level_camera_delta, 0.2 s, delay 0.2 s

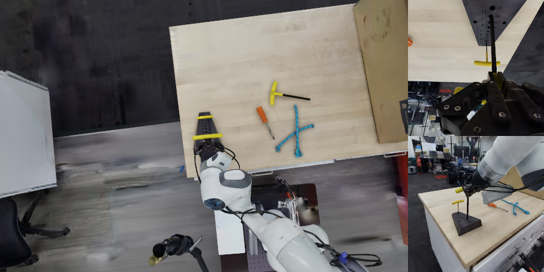R 17 1068 63, -6 73 68, -100 1 -10, 12. Camera 1271, 0 100 7, 100 0 0

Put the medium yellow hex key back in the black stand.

R503506502501500501489
